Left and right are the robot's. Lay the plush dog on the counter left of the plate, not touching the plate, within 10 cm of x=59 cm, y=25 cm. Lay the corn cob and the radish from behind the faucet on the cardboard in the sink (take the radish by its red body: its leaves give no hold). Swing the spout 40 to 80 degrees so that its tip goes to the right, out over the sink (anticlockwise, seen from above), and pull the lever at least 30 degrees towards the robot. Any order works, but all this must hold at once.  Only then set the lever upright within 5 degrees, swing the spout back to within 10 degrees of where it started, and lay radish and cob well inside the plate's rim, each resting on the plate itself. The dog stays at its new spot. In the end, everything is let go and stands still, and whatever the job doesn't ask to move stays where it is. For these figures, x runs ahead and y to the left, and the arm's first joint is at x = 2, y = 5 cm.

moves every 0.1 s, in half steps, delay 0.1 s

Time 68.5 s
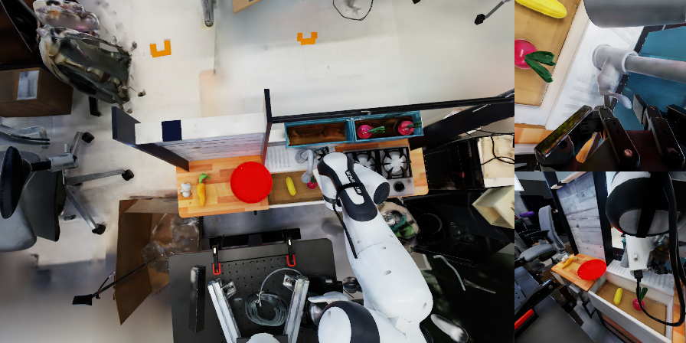C585 R562738288473585546453447571036e548604183

hold
hold
R498500487499500502486
R497502476499500502486
R497500476499500502489
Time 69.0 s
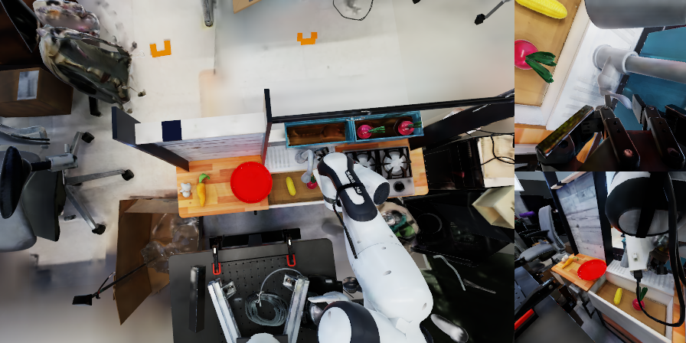C585 R562738287473585545454447571028e548603183

R500502473
R501502474
R503504476
R501504480
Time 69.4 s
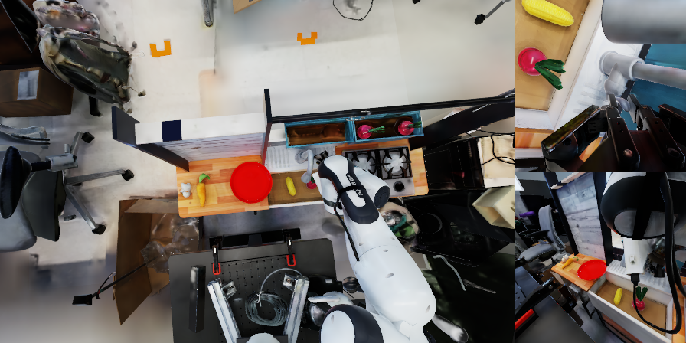C585 R561739283472586544454448572022e549602182

R500504484
R501504487
R499504489507500498500
R498502493507500498500
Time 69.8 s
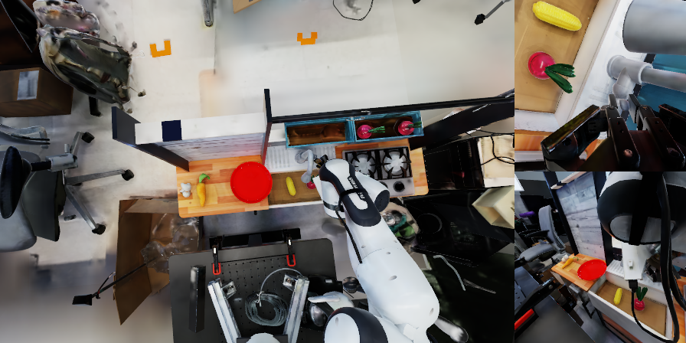C585 R561740279472586543454449572022e550602181

hold
R500498503
R501496508
R501496508
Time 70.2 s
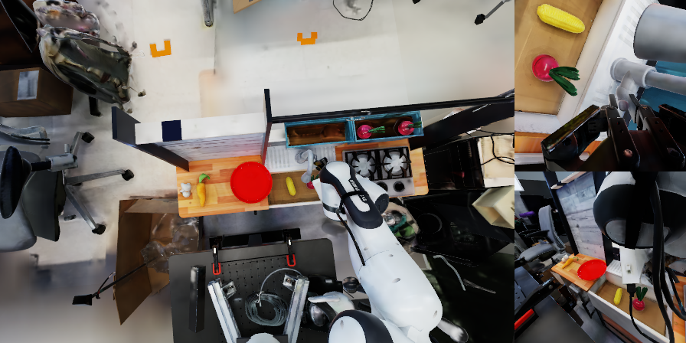C585 R561741278472585544453448572022e551601180

R501498508
R502500504
R503504503
R502506501
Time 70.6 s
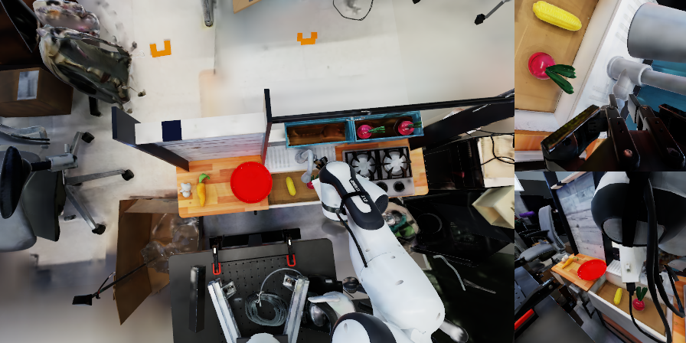C585 R561740279473585546453447571022e552601179

R502506501
R500506503
R500504503
R500504503
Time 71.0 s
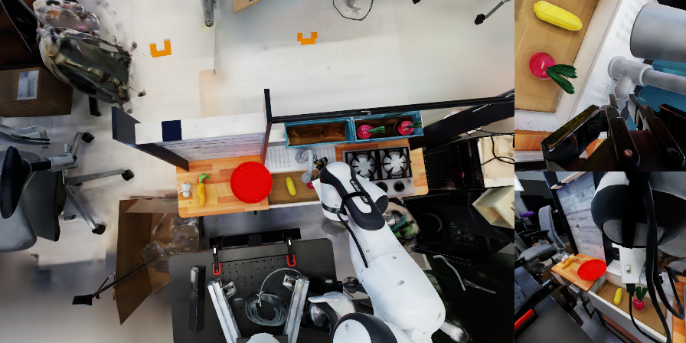C585 R561740279473585546453447571022e552601179

R502502504
R502500504
R502500504
R503500505
R502500504
R502500504
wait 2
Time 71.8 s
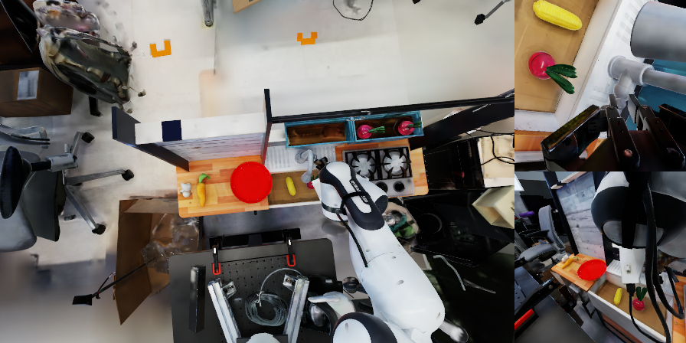C585 R561740279473585546454447571022e552602179

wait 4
R496494510
R493490518
R493486526
R494486529
R496490523
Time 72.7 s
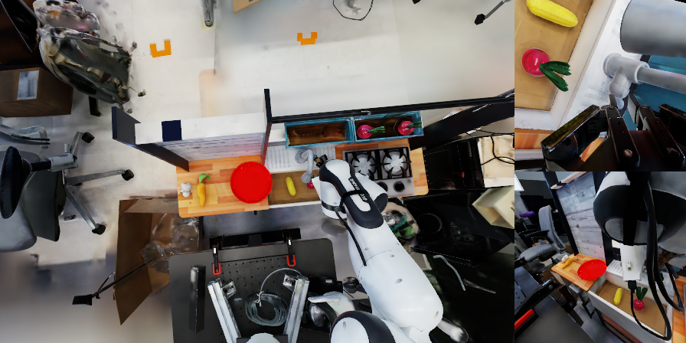C585 R561739282473584547453446570022e551602180

R498494517
R501498514495502503500
R501500511495502503500
R501502511493500502500
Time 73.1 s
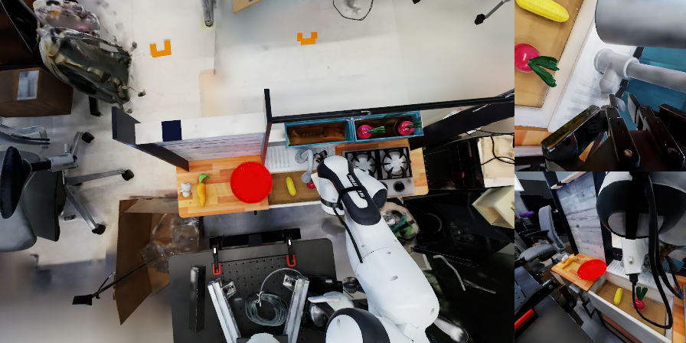C585 R561737286474584548453446569022e550602181

R499502510493500502500
R501504508493500502500
R501504508495500503500
R500504503495500503500
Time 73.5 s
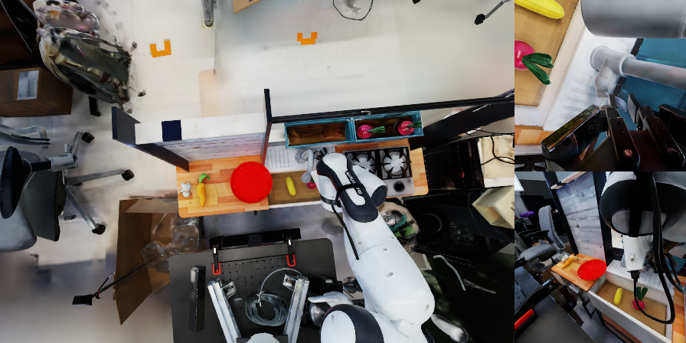C585 R561737288474584548453446570022e548603182

R501504498493500505500
R501504496492500503500
R501504496493500502500
R500504494493500502500
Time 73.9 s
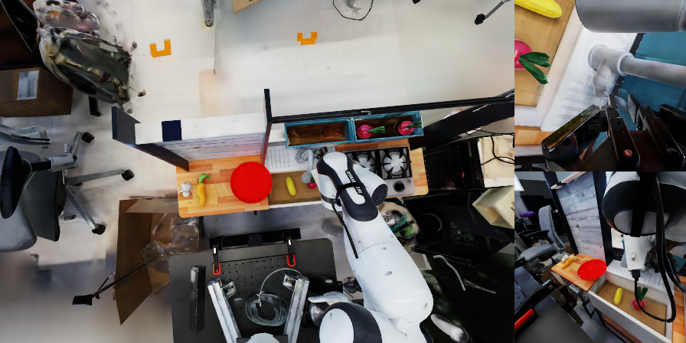C585 R561737289474584548453446570022e548604183

R500504494493500502500
R500502494
hold
hold
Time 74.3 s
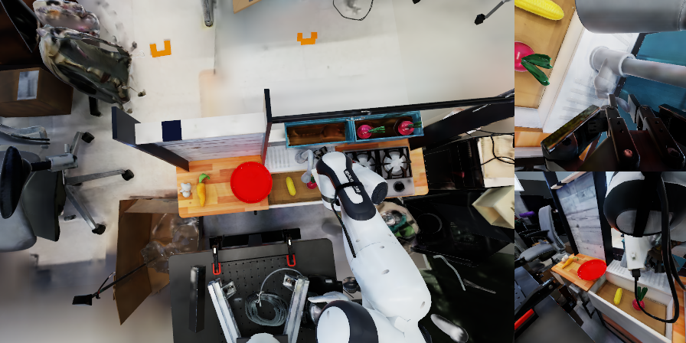C585 R561738288473585546454447571022e547604183

hold
hold
hold
hold
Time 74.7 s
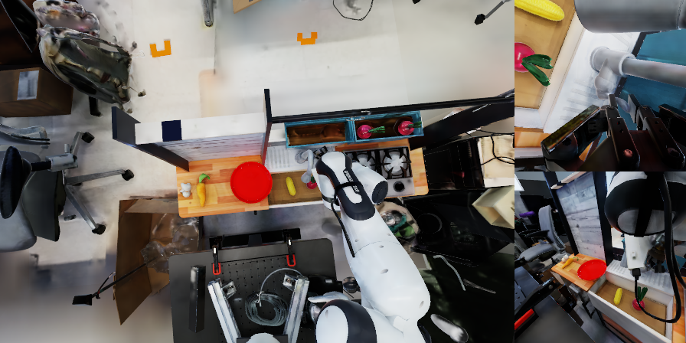C585 R561738288473585545454447571022e547604183

hold
hold
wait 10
R505484494500498500524
R515466492500500500524
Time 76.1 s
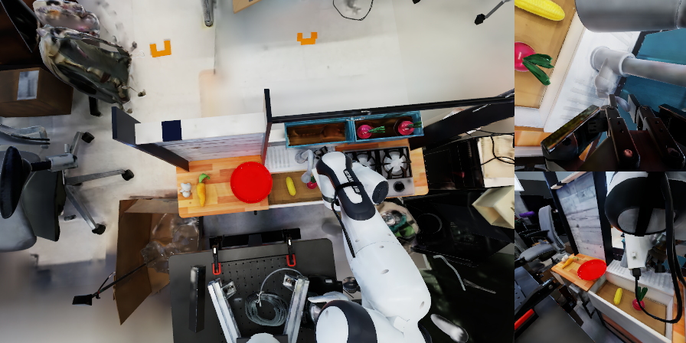C585 R561737288473585545454447571023e547603183

R522438484500494497521
R525416477498488493512
R520396465497476485500
R511382457496466478500
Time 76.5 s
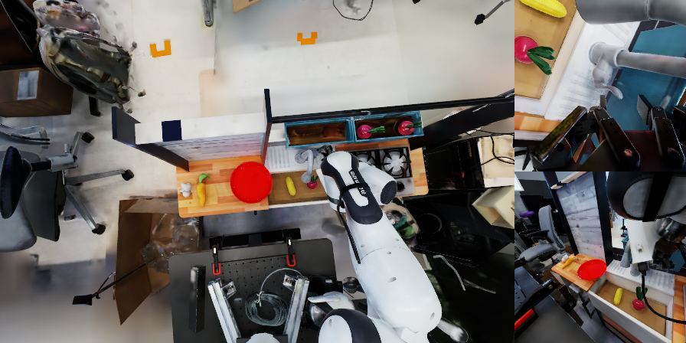C585 R565728287474586544449449569046e546595181

R499376446494458473500
R490376441494454471500
R472390438492454469500
R457406439493452468500
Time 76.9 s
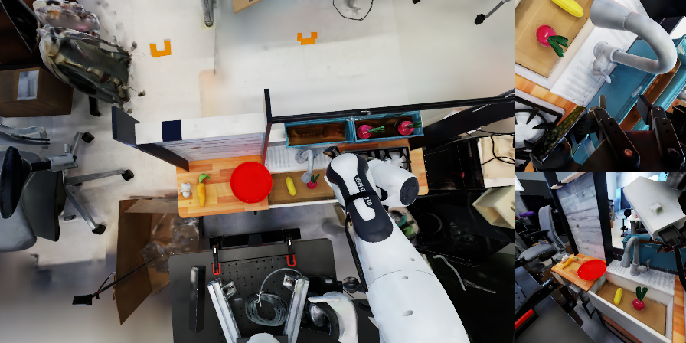C585 R565710281477590536430459558046e541580176

R436434439493454468500
R421454442495454469500
R432474454497464476500
R441502470500470479500
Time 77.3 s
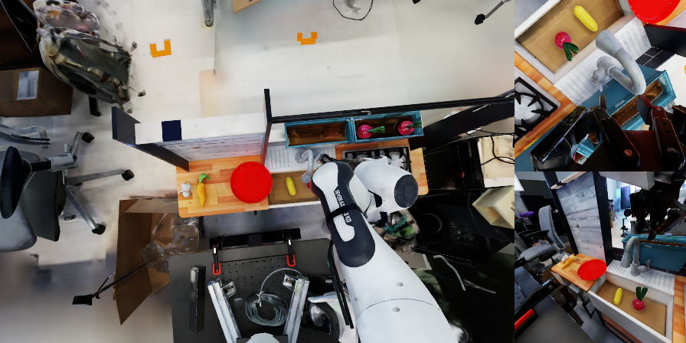C585 R555701273482594527415471544046e532569172

R455522485501474480500
R470530495503480484500
R482538508505486488500
R496538520508490491500
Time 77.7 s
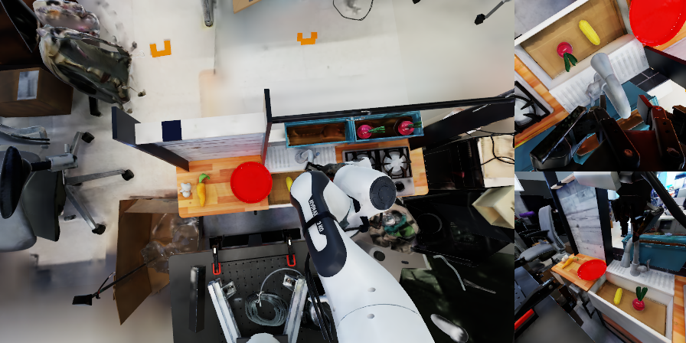C585 R548703269484596524410476537046e528566171

R503540527507494492500
R506542529507494492500
R505538534508494494500
R505530536508494494500
